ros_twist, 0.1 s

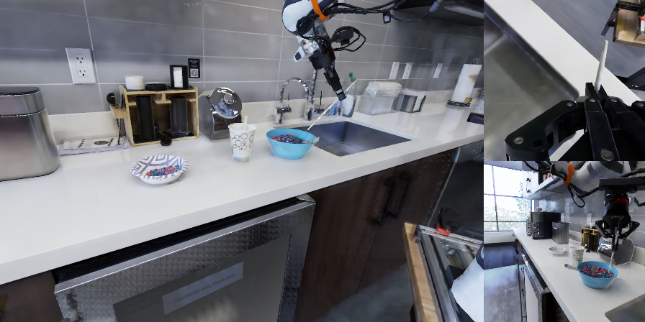R 364 -412 207, -56 -10 -82, -18 98 0, 5. Camera 299 479 325, 39 -83 -40, -90 -44 4

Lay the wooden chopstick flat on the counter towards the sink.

twist: {linear: {x: 0.097, y: -0.030, z: 0.026}, angular: {x: 0.03, y: -0.32, z: -0.04}}
gripper: {position: 0.000}
